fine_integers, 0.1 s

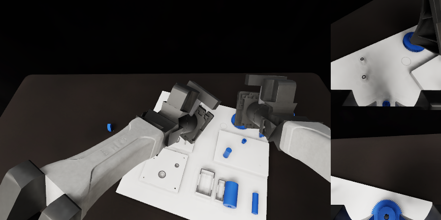R 526 -284 39, 76 -6 -65, -7 -100 0, 45. L 489 -122 25, 50 -56 -66, -74 -67 0, 32. Camera 175 -36 559, 59 0 -80, 0 -100 -1
52574,-28409,3880,28225,-1024,13026,4465,48925,-12170,2520,23706,-10560,10676,3248

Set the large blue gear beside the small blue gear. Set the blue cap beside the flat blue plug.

52839,-28404,3280,28231,-1008,13021,4417,49080,-12190,2373,23790,-10431,10805,3232
